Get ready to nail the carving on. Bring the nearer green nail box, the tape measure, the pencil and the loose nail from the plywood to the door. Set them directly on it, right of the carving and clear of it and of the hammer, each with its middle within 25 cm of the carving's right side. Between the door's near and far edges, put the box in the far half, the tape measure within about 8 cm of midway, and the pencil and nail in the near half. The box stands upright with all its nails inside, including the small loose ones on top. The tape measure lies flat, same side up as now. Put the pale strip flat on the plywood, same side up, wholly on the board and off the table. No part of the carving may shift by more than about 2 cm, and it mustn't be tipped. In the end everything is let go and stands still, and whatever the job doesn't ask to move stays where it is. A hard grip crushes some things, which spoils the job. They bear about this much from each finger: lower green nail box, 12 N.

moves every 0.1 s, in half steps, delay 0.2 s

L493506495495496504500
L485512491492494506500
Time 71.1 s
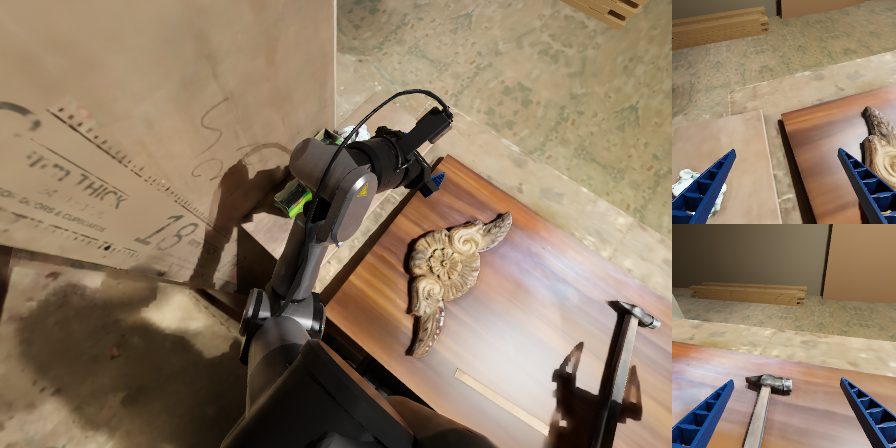C573 R670641228539530587591501459101e584632139 L548636329567556549558501419101e479630247

L476520483485490510490e461484509
L467530478480486514490e447478515
L456538472478486521485
L455540470475484520491
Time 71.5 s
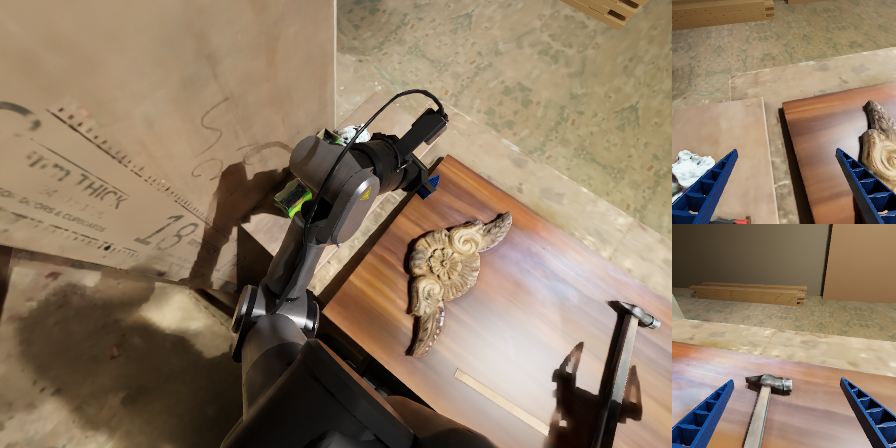C573 R670641228539530587591501459101e584632139 L545639327561563548563497423095e475629248

L456538472476482518487e439460527
L453538471474482519491
L450542468474484522486
L452542470475484520491
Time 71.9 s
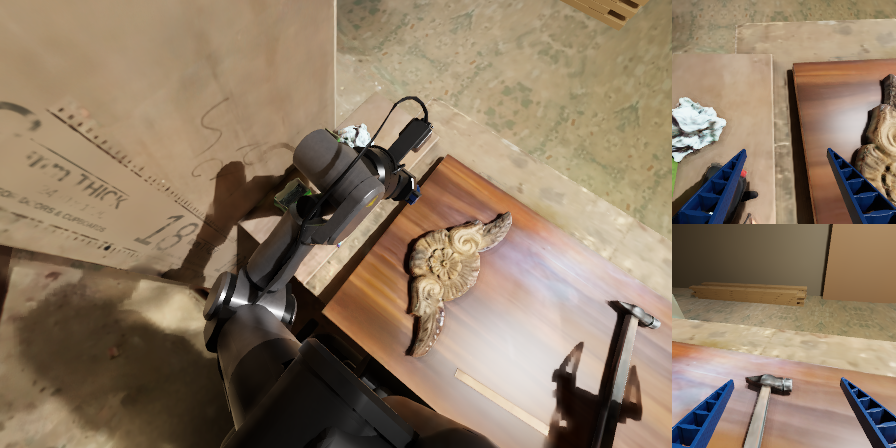C573 R670641228539530587591501459101e584632139 L536647321546578542574492433078e465623252

L450542468474484522487e448428540
L449542470472484520491e456426541
L449540472475484520487
L449542470474482522491
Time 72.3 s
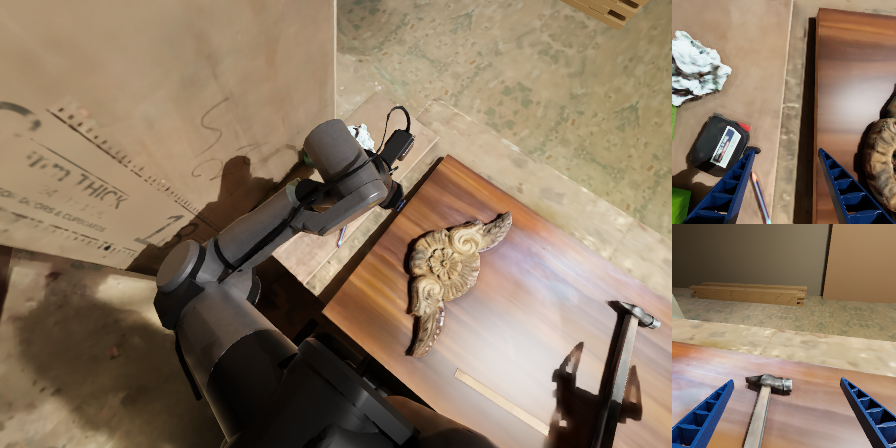C573 R670641228539530587591501459101e584632139 L526655315530590530583491444061e454610261

L453540469472482520487e488446536
L454536473476482518491e493450532
L472522484486490511495
L476518486488492510491
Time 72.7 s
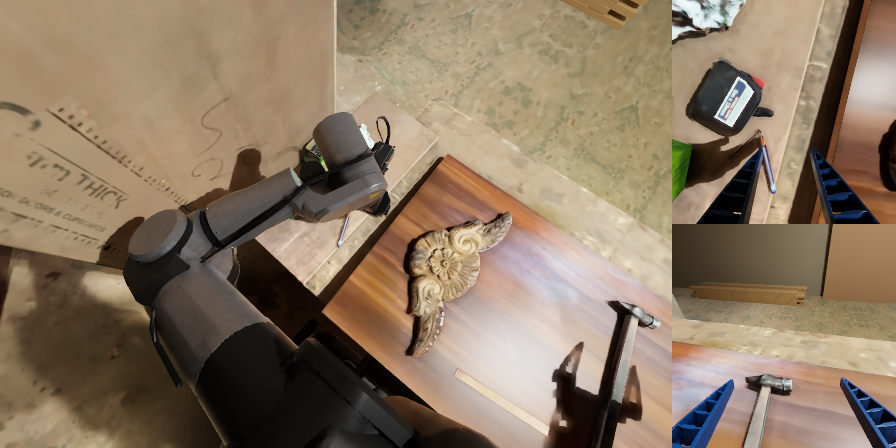C573 R670641228539530587591501459101e584632139 L516663308514598515590493458045e451599267

L474520485485490510491e501472520
L474520485486490511495e501464523
L478514489489492509500
L485512491492494506494
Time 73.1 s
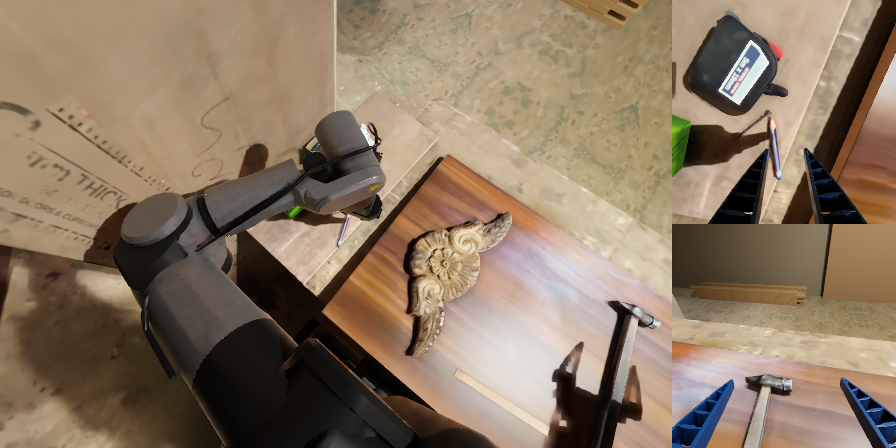C573 R670641228539530587591501459101e584632139 L511668305506600505594496465034e451594270

L486510493494496505494e501474514
L491508492494496505500e501466517
L487506497495496504500
L492506496495496504500
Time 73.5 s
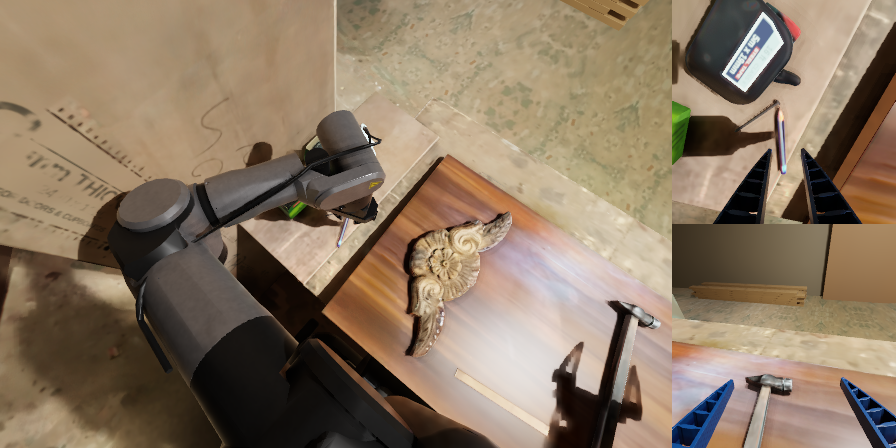C573 R670641228539530587591501459101e584632139 L508670303502600499595498469029e451590273

L491508495495496504500e503476513
L492508494495496504500e504468517
L489504499
hold
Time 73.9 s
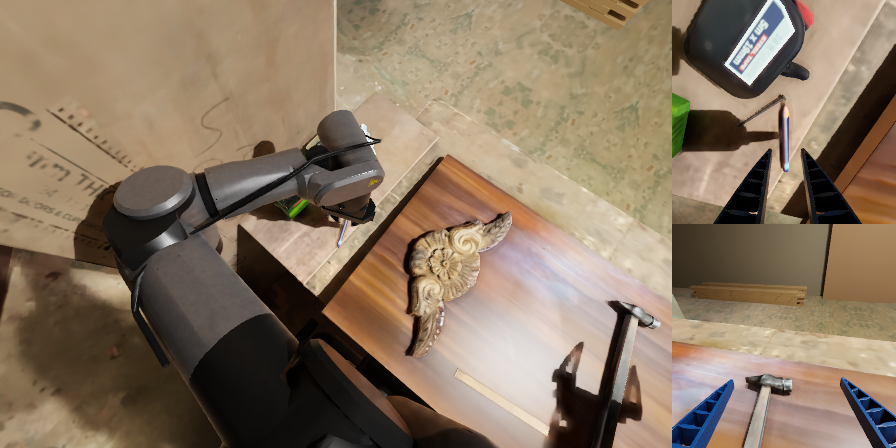C573 R670641228539530587591501459101e584632139 L506672302500600496596499472028e452587275

hold
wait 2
L503504500
L503508500500502500500
L503510497
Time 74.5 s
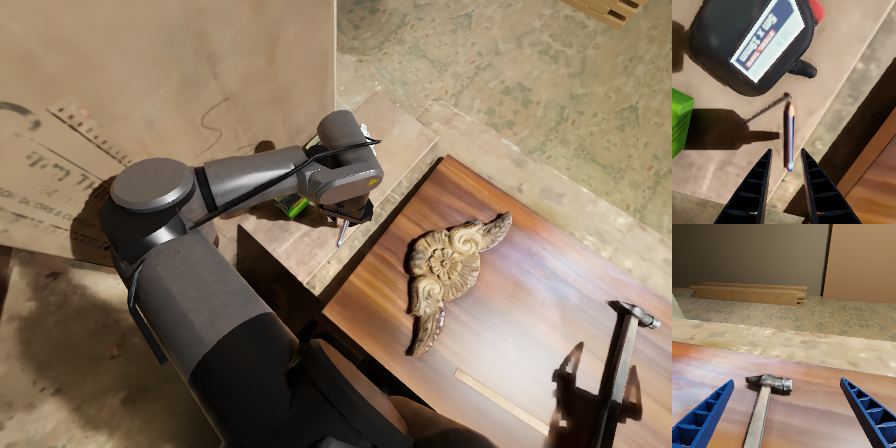C573 R670641228539530587591501459101e584632139 L505672302499600495596500472028e452584276

L503510497e506480511
L504512499e506478513
L498508501
L500510500500502500500
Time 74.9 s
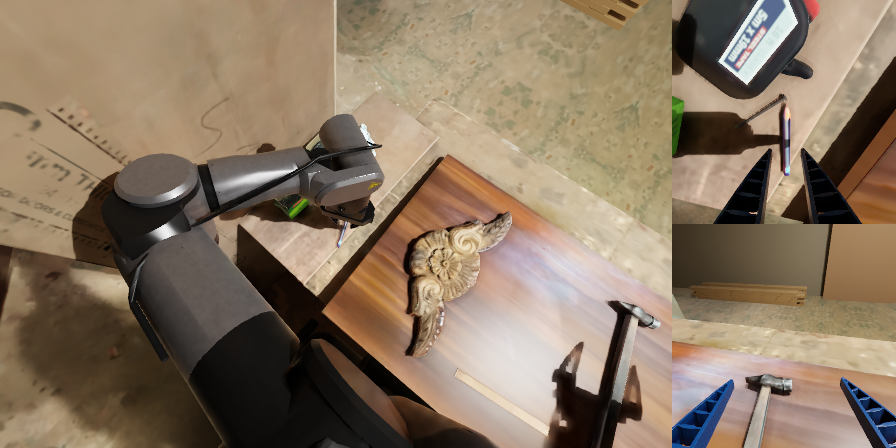C573 R670641228539530587591501459101e584632139 L506674301499600495596500471028e453584277

L501512502
L502510499
L502510499e506490508
L502512499e506490508
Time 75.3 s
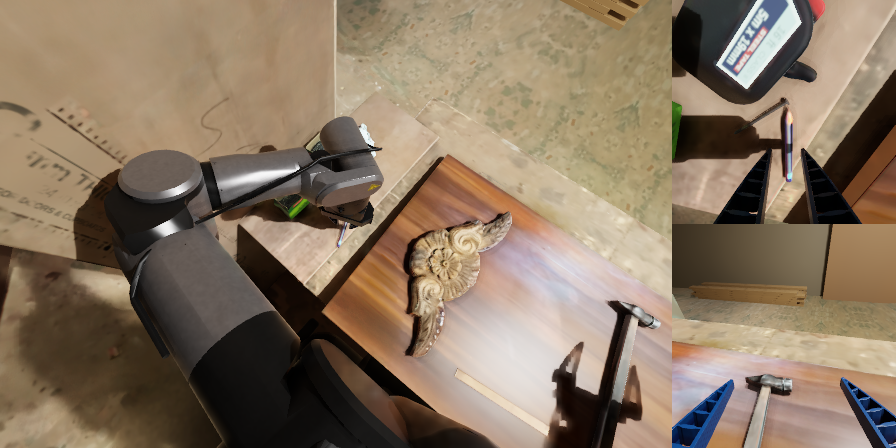C573 R670641228539530587591501459101e584632139 L506676301499600495596500471028e453583278

L498510501
L500508500
L502508499
L502508499
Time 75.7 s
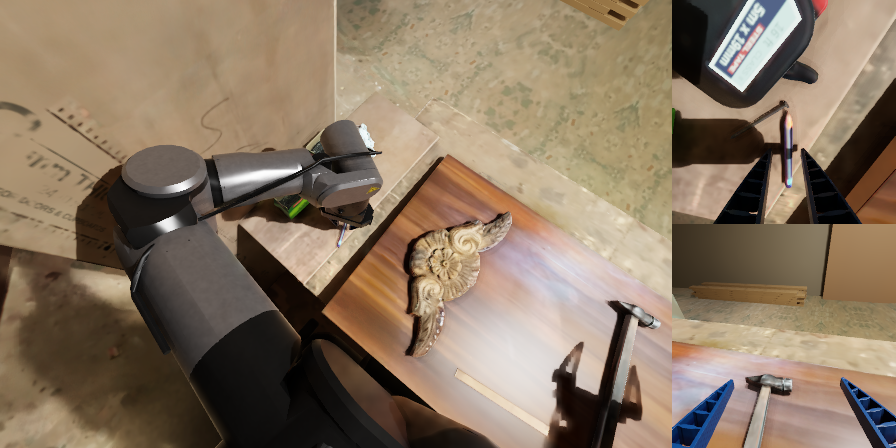C573 R670641228539530587591501459101e584632139 L506678301499600495596500471028e454582279

L502508499
L502508499
L502508499
L502508499e505496506
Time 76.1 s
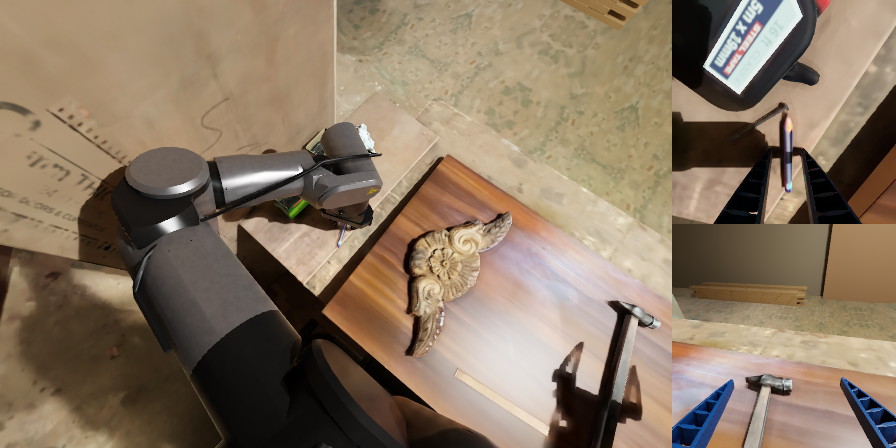C573 R670641228539530587591501459101e584632139 L506679301499600495596500471028e454583279

L500508500e505494506
L500500500
hold
L500498500
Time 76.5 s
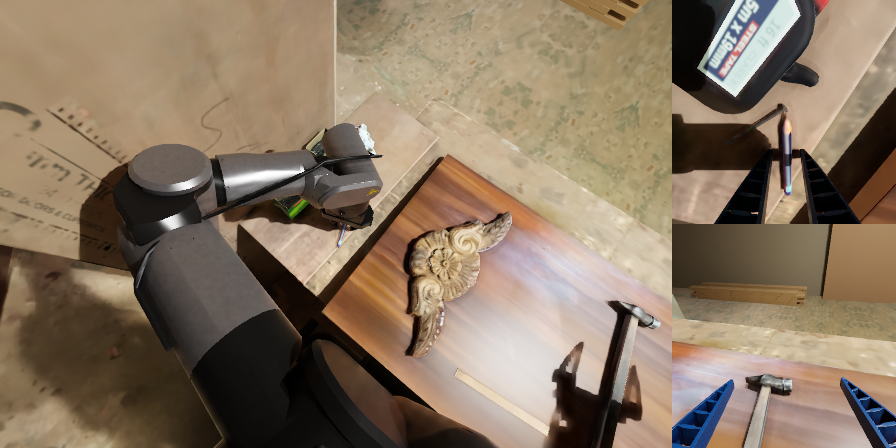C573 R670641228539530587591501459101e584632139 L506680301499600495596500470028e455582279

hold
L500498497500500500472
L500498497500500500472
L500498500500500500485
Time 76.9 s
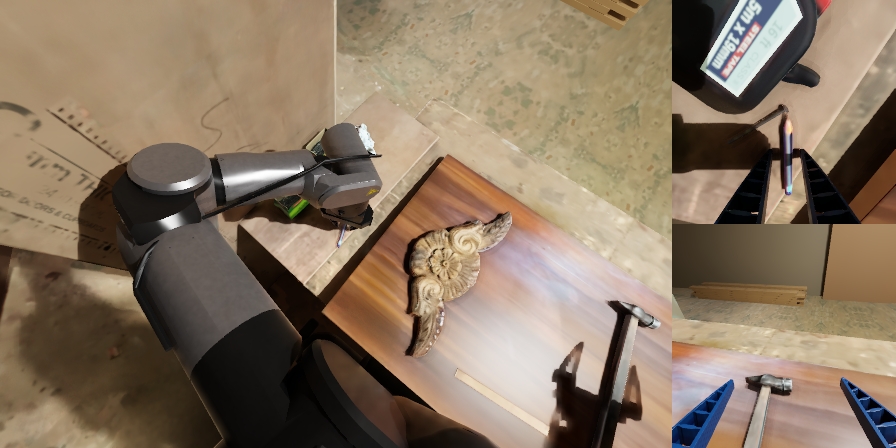C573 R670641228539530587591501459101e584632139 L506680301499600496596500471021e455582279

L500500500500500500493
L500500500500500500493
L500500500500500500493
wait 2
L499482498
L502464499
L507436496500514500493
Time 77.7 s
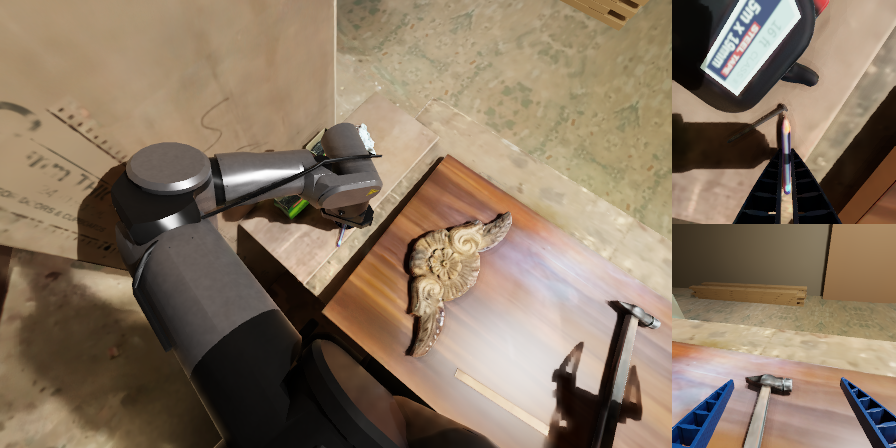C573 R670641228539530587591501459101e584632139 L506679301499600495596500471007e454581279

L514416491500526500493
L530420483500534500493
L540436473499538498493
L551462461499534498493e527488520
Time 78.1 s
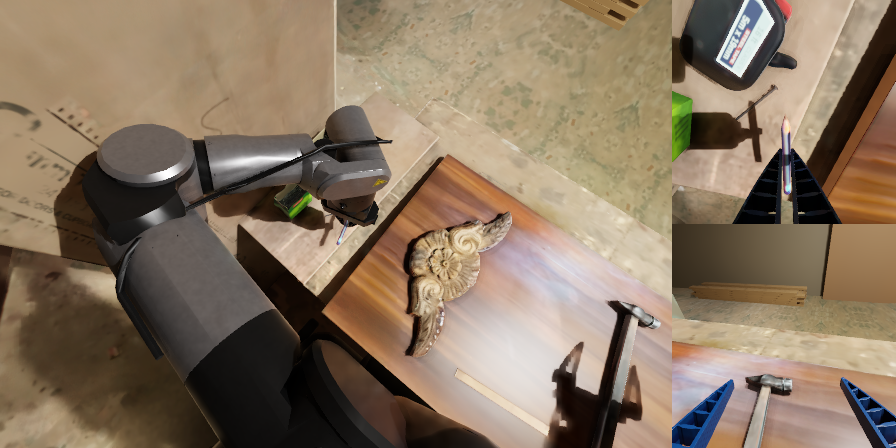C573 R670641228539530587591501459101e584632139 L508666299497600495591500460007e454574281

L555480457500526500493e535500523
L557486453500524500493
L537492472499516498493
L537498472499516498493
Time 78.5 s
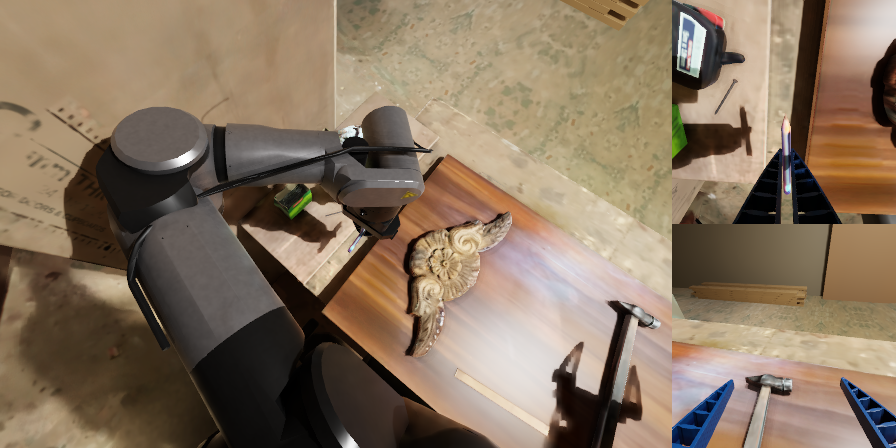C573 R670641228539530587591501459101e584632139 L517659291496600495581500441007e459573284

L546500462500520500493e543510521
L562500449499526498493e557510525
L540498470499518498493
L539498468499518498493
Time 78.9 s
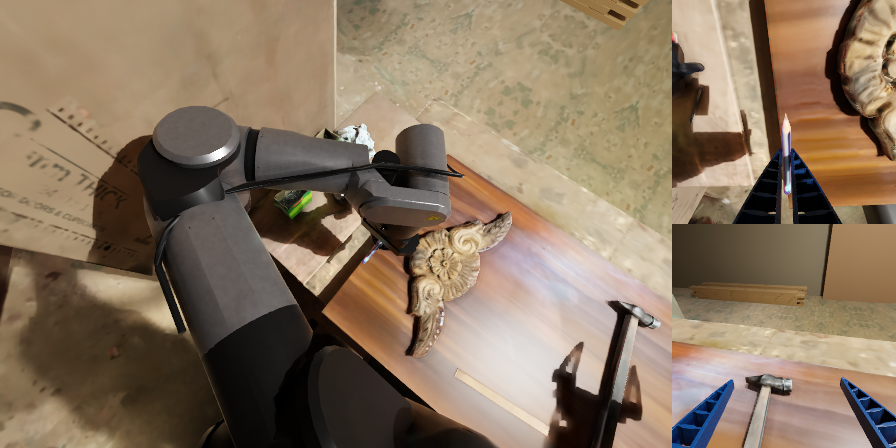C573 R670641228539530587591501459101e584632139 L526658284496600494572499431007e466576287

L547500459500522500493
L559500449499526498493e572508521
L539498468500516500493e550486516
L537496472500516500493
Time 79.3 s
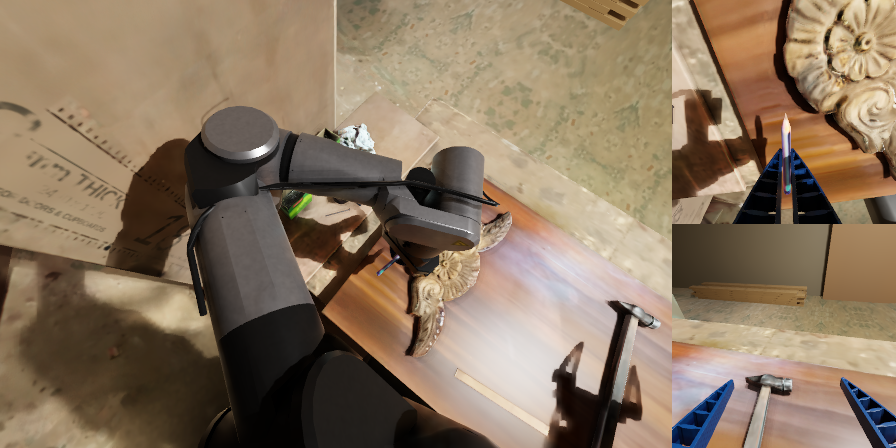C573 R670641228539530587591501459101e584632139 L535658276495600494562498421007e476580291

L548500461498522501493
L559500452497526500493
L538500471500518500493e553484508
L535498471500518500493e556480505
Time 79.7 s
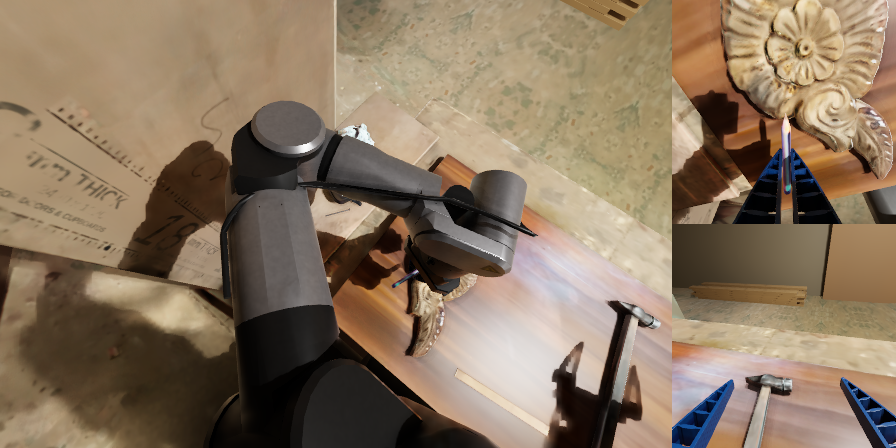C573 R670641228539530587591501459101e584632139 L544658268494600494550498414007e488581293

L546498462500522500493
L559498452499526498493
L537500469500516500493
L535500471500516500493e557476494
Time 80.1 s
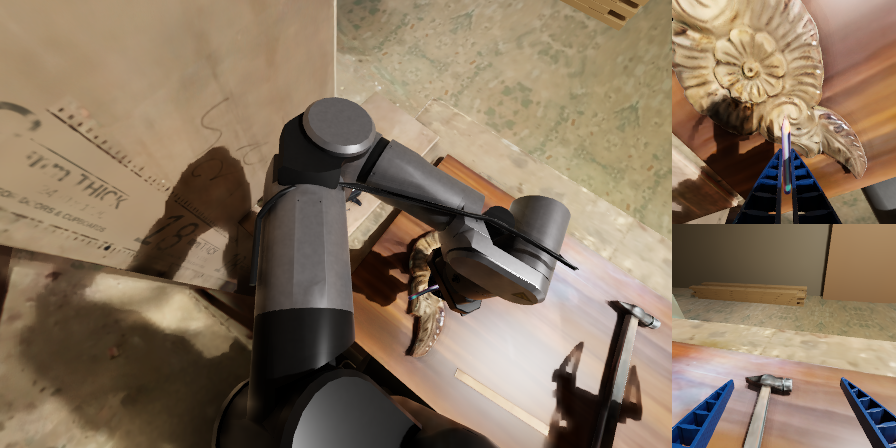C573 R670641228539530587591501459101e584632139 L553658261494600494537497407008e501579293

L546500462500520500493e573470491
L557498456502526499493
L535500471500518500493
L535500471500516500493
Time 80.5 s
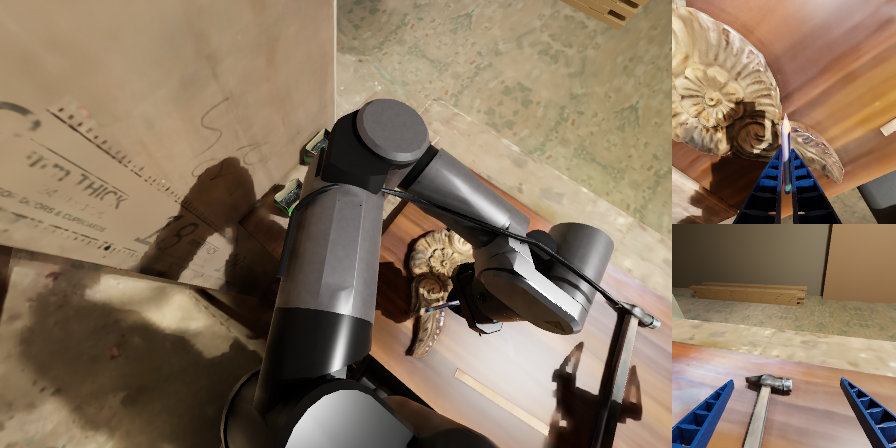C573 R670641228539530587591501459101e584632139 L562658253493600495524496403008e514578292

L546502462500518500493e569474474
L557502450500522500493e581468467
L536500475501514502493
L534512472500510500493
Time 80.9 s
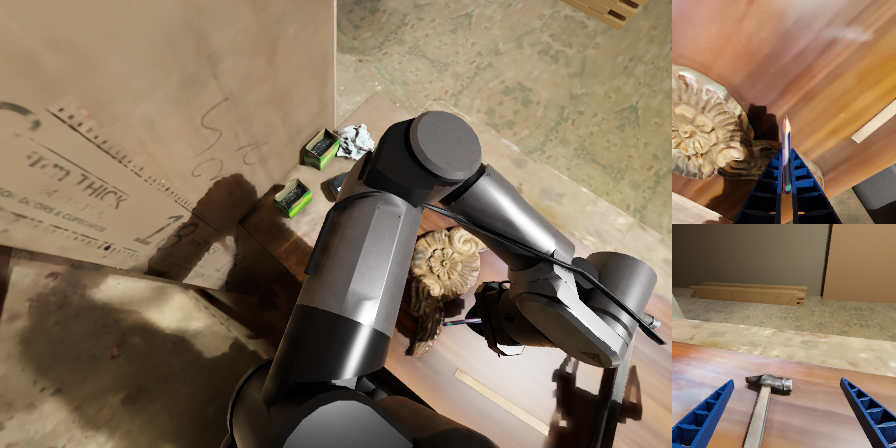C573 R670641228539530587591501459101e584632139 L571658245493600495512496401008e526576287

L539522468500508500493e551490468
L540522464500508500493e555484463
L532516479503508500493
L517522486
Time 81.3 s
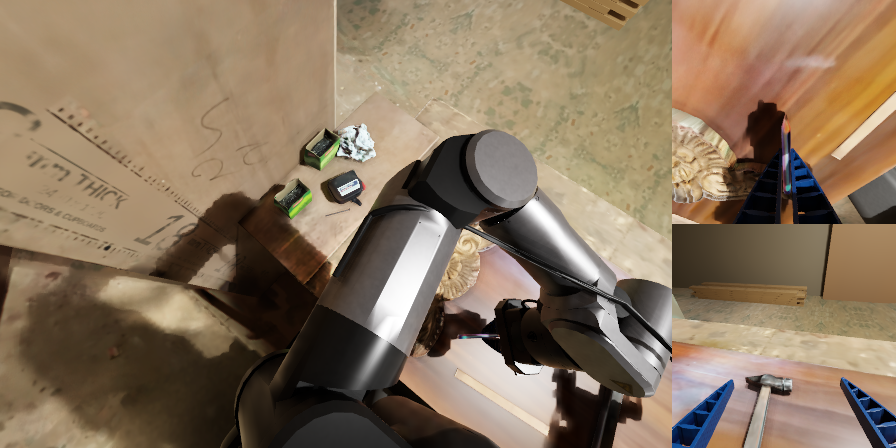C573 R670641228539530587591501459101e584632139 L578661238492600495504495400008e536575282

L508526494
L503526497e512488490
L502522496e515482490
L504516502
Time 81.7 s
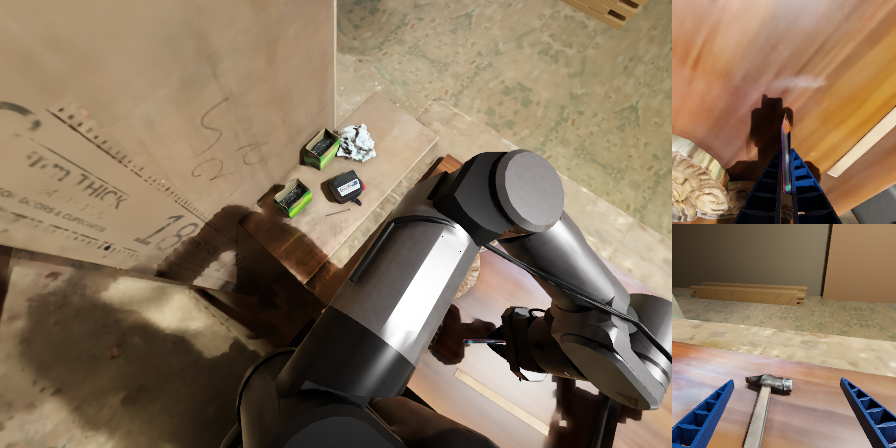C573 R670641228539530587591501459101e584632139 L582666236492600495502496400008e541575278

L503514500
L502512499
L502512499
L502512499e508494494
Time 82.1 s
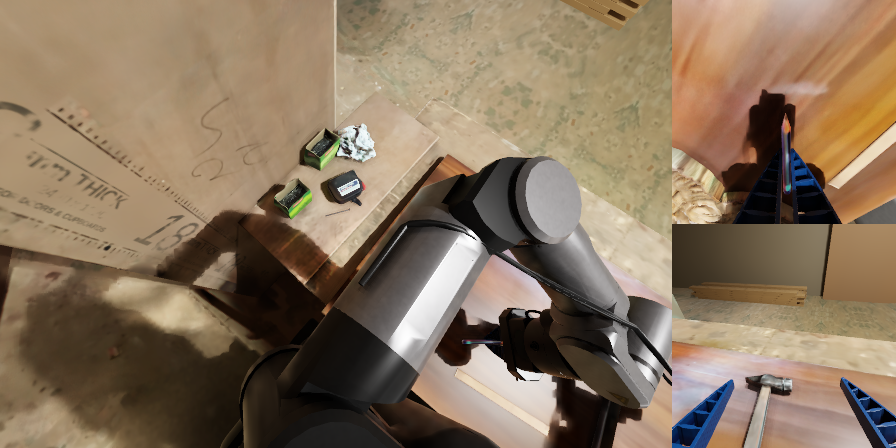C573 R670641228539530587591501459101e584632139 L583669236492600496502496400008e543573276

L502512499e508492494
L501506502
hold
hold
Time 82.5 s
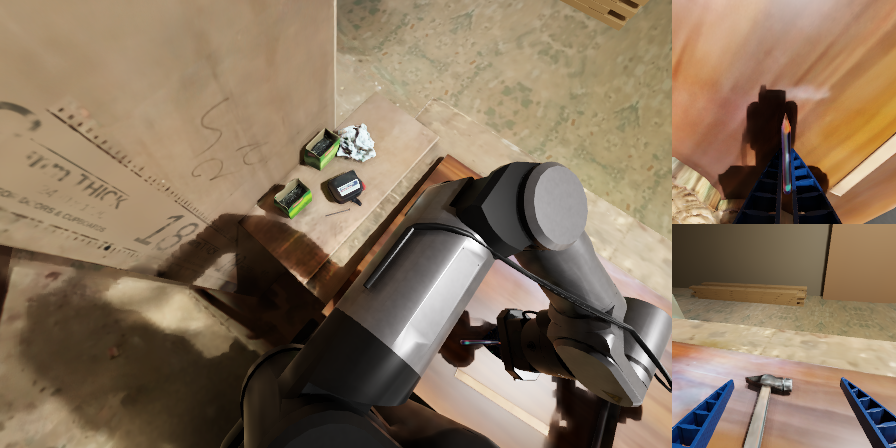C573 R670641228539530587591501459101e584632139 L583671235492600496502496400008e544573275

hold
L500502500
L500506500
L500510500
L499510498
L499510498
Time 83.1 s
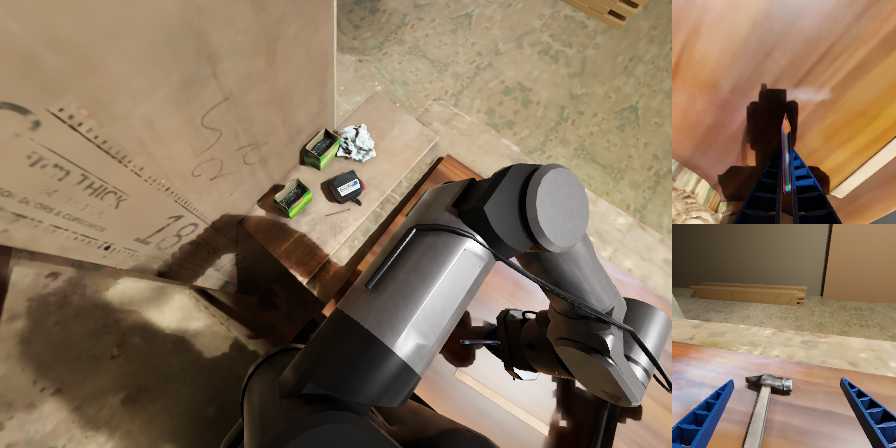C573 R670641228539530587591501459101e584632139 L583672235492600496502496400008e544573275

L500500500
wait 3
L500498500500500500520
L500498500500500500520
L500500500500500500515
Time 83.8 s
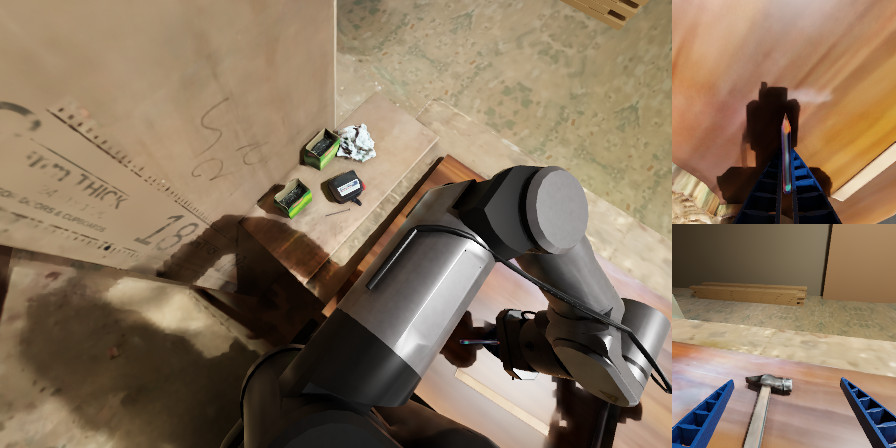C573 R670641228539530587591501459101e584632139 L583672235492600496501496400009e544574275

hold
hold
hold
hold
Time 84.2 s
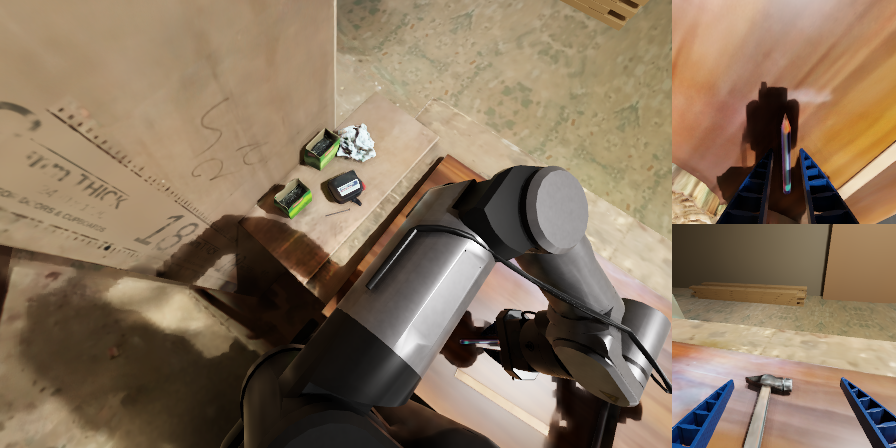C573 R670641228539530587591501459101e584632139 L583672235492600496501496400026e544573275

L498482504
L497464505
L485444523502494496507
L469434538504486492507
L458456550504488492509
L455480553502492493506
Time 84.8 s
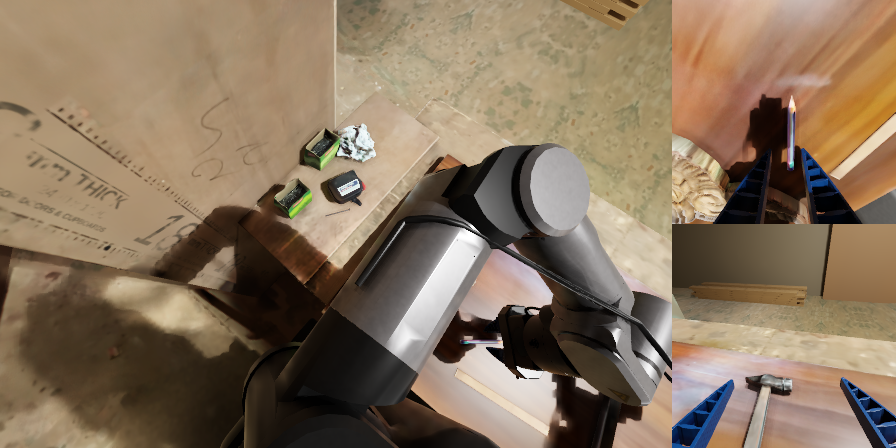C573 R670641228539530587591501459101e584632139 L580664238493600496505496400030e540569279

L450492552502492496500
L466496534503494497500
L467500532502494496505
L459502544501494494505
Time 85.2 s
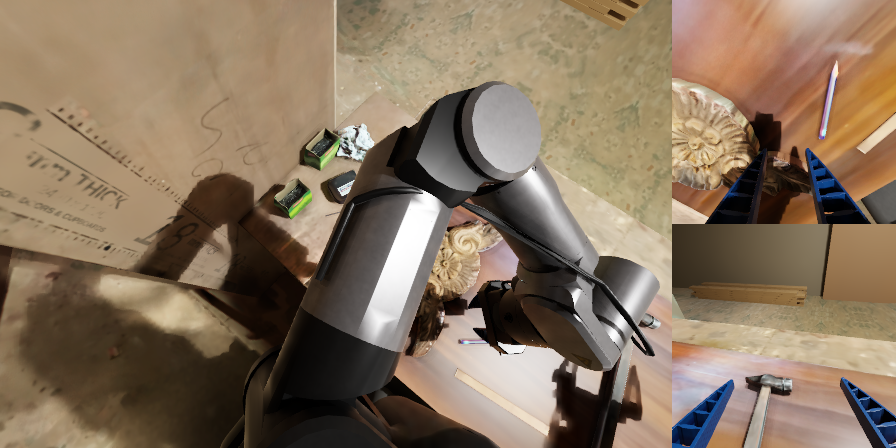C573 R670641228539530587591501459101e584632139 L572659248498600498511498401038e527562287

L448504556502490496500
L466504534502494499500
L464504532502494499506
L458502543502494496506
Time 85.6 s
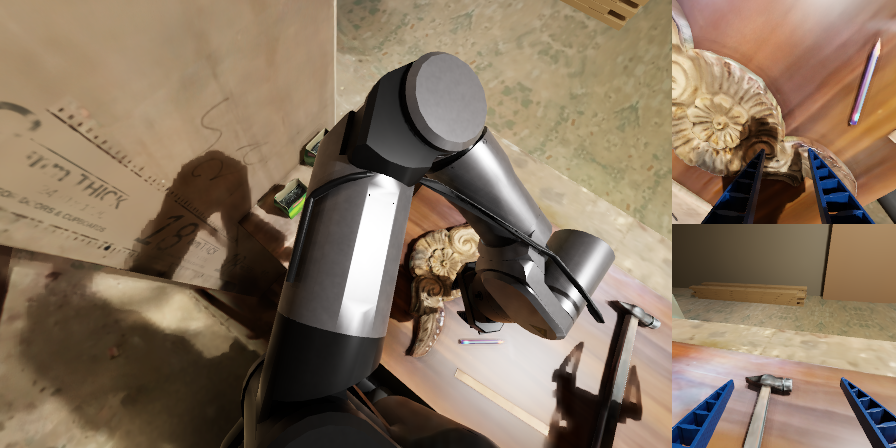C573 R670641228539530587591501459101e584632139 L564659257501600499515499401042e516560292

L446504555502490496500e412506516
L466504534500494497500e441512510
L464504532500494497506
L460502543501494494506
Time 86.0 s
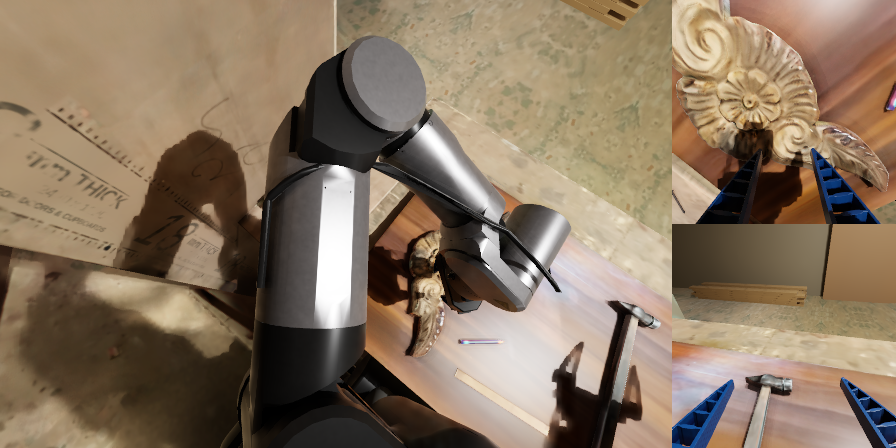C573 R670641228539530587591501459101e584632139 L556660266504600501520500402048e503560294

L448504553502490496500
L466502534503492497500
L466502534502494496506
L458502543501492494506
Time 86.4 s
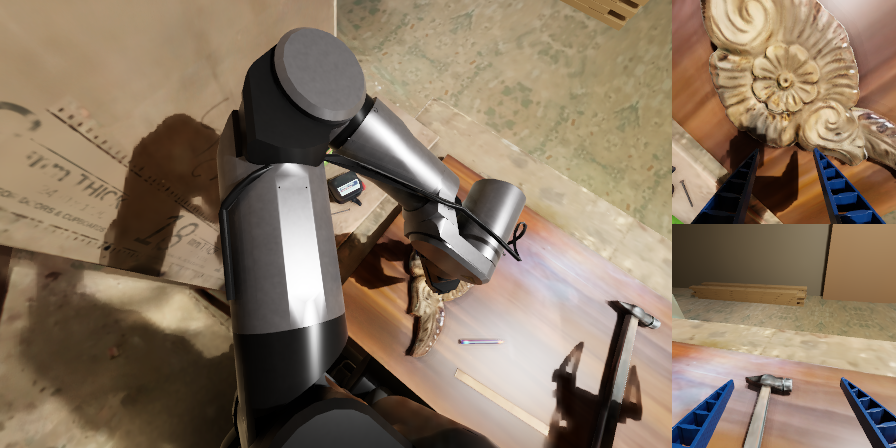C573 R670641228539530587591501459101e584632139 L548660274507600502524500403053e490559294

L444504554502490496500
L466504534502494499500e453502490
L466504534502492499506e454504488
L459502544501492494506
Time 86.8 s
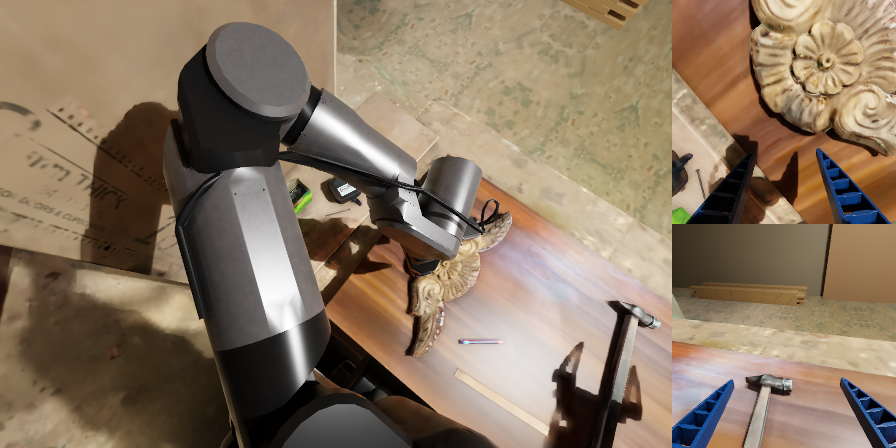C573 R670641228539530587591501459101e584632139 L540660282510599504529501404059e479556292

L448504556503490495500
L465504536502492499500
L464504535500492497506
L457502546501492494506
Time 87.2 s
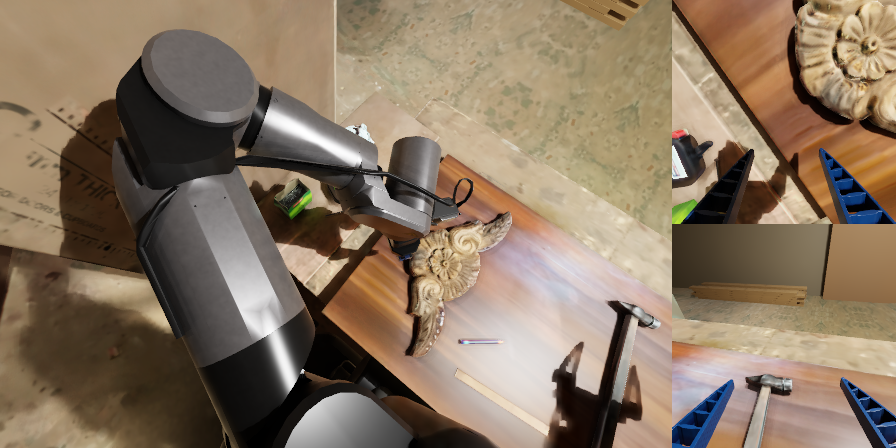C573 R670641228539530587591501459101e584632139 L532661291513599505533501406064e469555288

L445504556502488496500
L464502535502492499500
L464502535502492499506
L459502544502492496506
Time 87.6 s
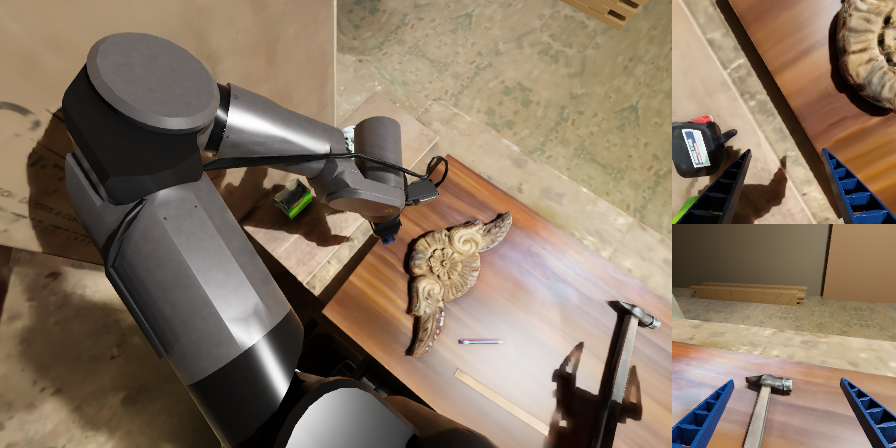C573 R670641228539530587591501459101e584632139 L524661300516599507538501407070e462553285

L445504556503490495500
L464504535502492496500
L461504535500492497506
L459502542502494496506
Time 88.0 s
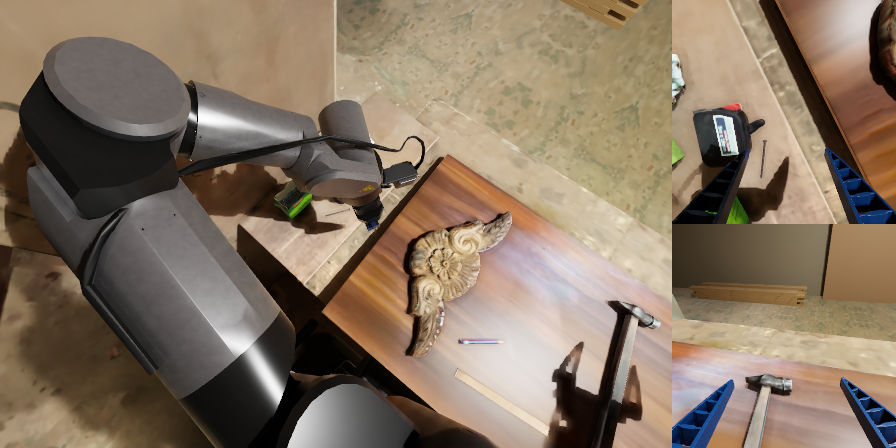C573 R670641228539530587591501459101e584632139 L516661308519598509542501409075e458551281

L451504548503490497500
L464504535500492497500
L470502530500494497505
L475502526502494499505
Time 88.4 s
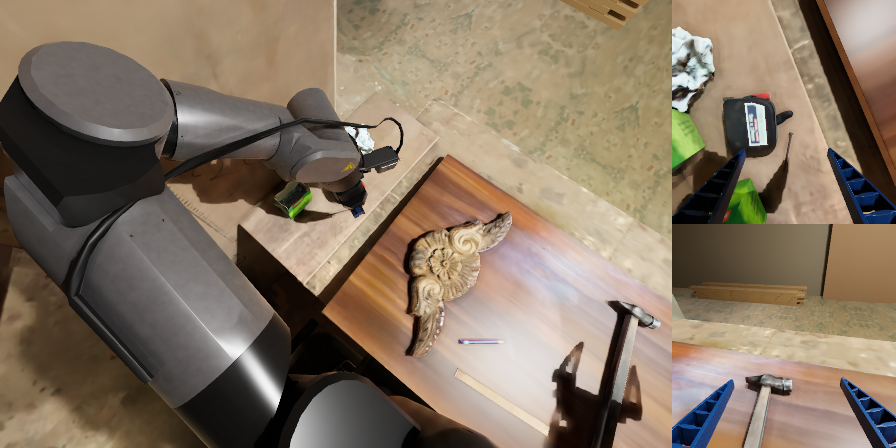C573 R670641228539530587591501459101e584632139 L509662316521597511546500411081e455550279

L478502521
L484502516500496500500
L487502513
L488502510
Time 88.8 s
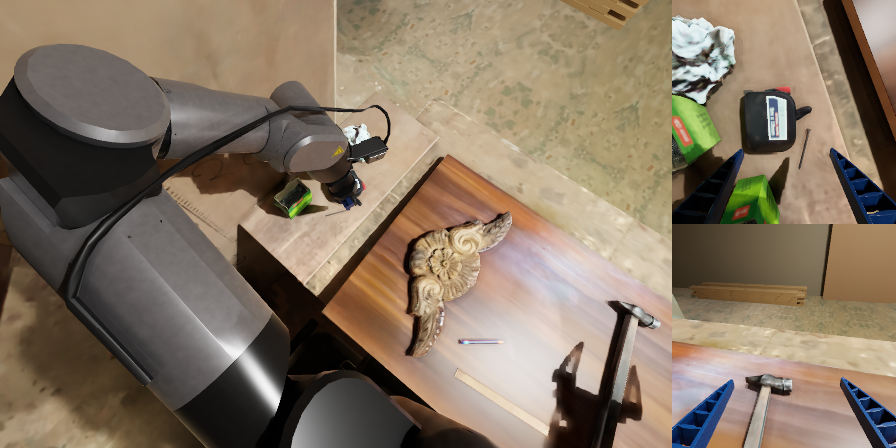C573 R670641228539530587591501459101e584632139 L505662321522597512548500412085e454550279

L489502509500498497500
L489502509
L488502510
L491500508
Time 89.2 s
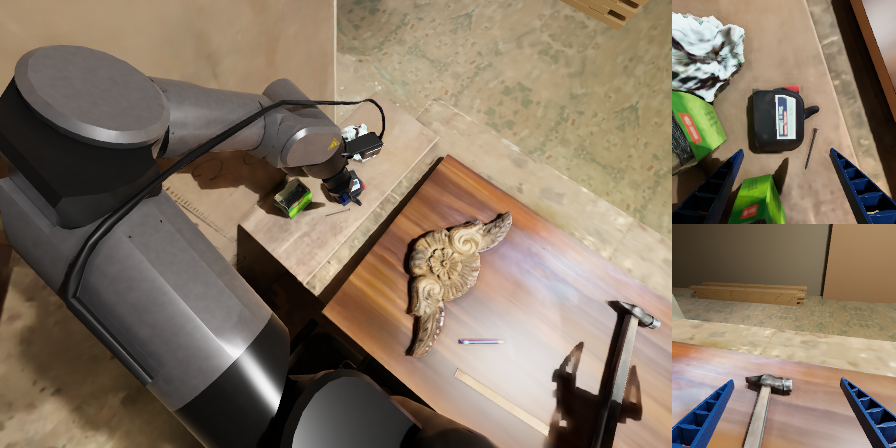C573 R670641228539530587591501459101e584632139 L503662323523597513549500413085e454550279

L495500504
hold
hold
hold
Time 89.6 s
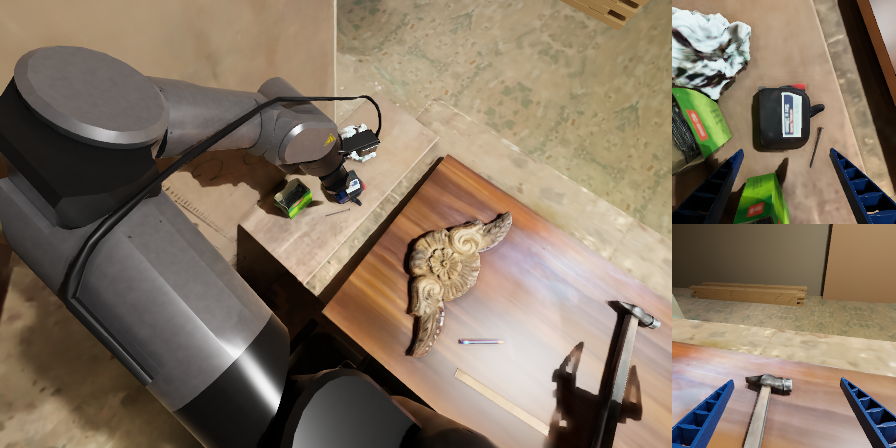C573 R670641228539530587591501459101e584632139 L502662324523597513550500413085e454551279

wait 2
L503516503
L504530505
L508540504
L508540504
L508534504
L504520502
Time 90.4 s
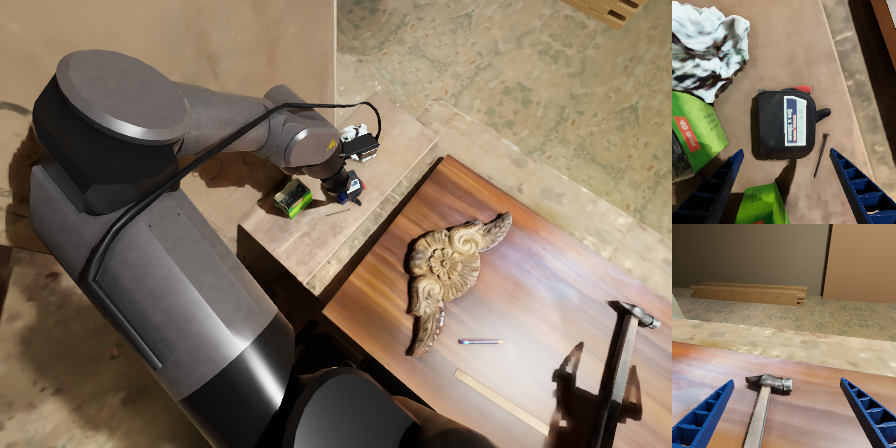C573 R670641228539530587591501459101e584632139 L502668325523597513550500413085e456553281

L504516502
L504518502
L504518502
L504516502
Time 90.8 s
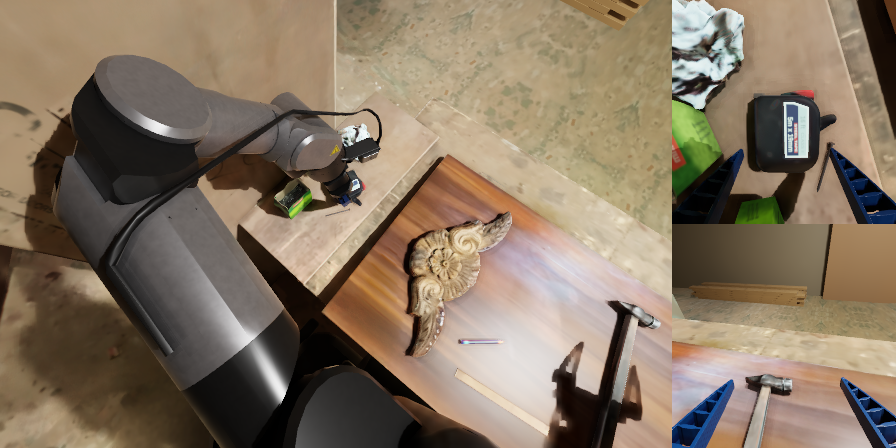C573 R670641228539530587591501459101e584632139 L503672325523597513550500413085e458556283

L504514502
L503512500
L503512500
L503512500
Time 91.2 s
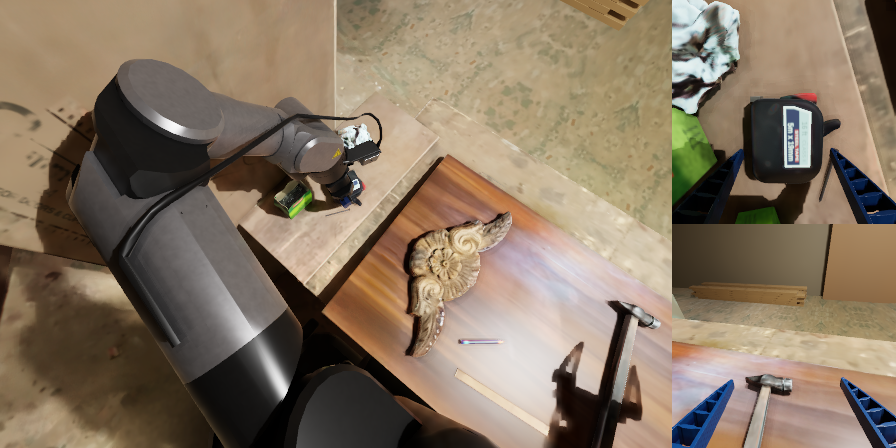C573 R670641228539530587591501459101e584632139 L504675326523597513550500413085e460558284

L503508500500498500460
L503504500500498500460
L503500500500500500460
L503500500500500500460
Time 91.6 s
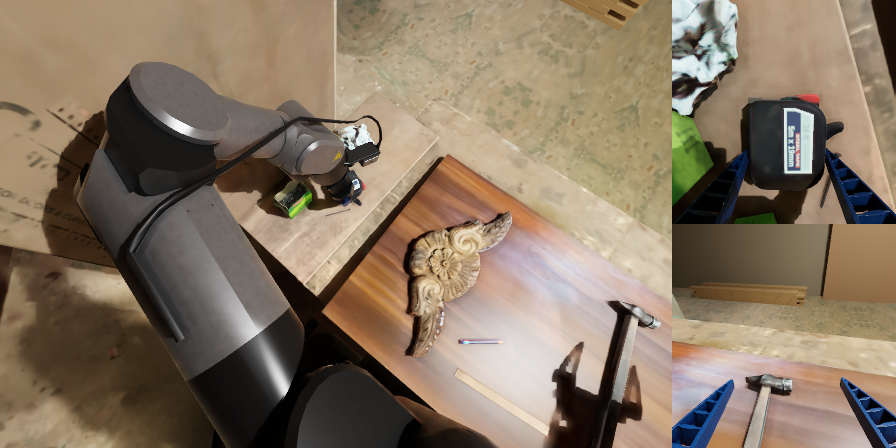C573 R670641228539530587591501459101e584632139 L504677326522597513551500414069e460559285

L503500500500500500460
L503500500502502499460
hold
hold
